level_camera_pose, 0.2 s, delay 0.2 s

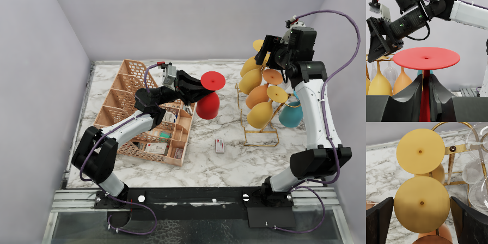R 319 613 611, -5 47 88, 98 19 -5, 76. L 85 566 439, 89 -46 1, 1 -1 -100, 10. Camera 973, 0 88 48, 100 0 0
R580653403495547588598519495076 L521641360589454501501499400010

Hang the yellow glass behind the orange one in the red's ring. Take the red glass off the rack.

R580653403495547588598519495087 L523643359589454501501499400000
